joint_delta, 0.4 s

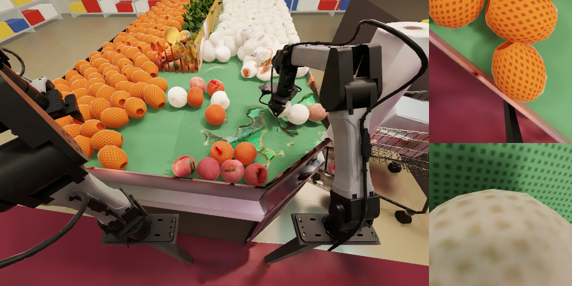R joints 8 135 116 -66 8 -43, 473 -229 9, 9 -13 -99, 76 -63 15, 81. L joints 45 81 86 -78 5 15, 211 470 193, 25 14 -96, 50 -87 1, 94. Camera -121 36 511, 63 4 -78, 1 -100 -4

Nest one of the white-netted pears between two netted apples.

R561368526358469667495
